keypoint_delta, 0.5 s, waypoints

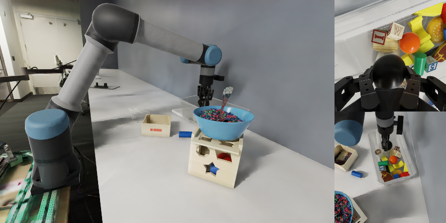R 214 235 882, 0 100 -1, 28 -1 -96, 52. Camera 355, 1 32 95, 100 -5 0

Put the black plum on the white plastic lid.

R497458509514500464493501542
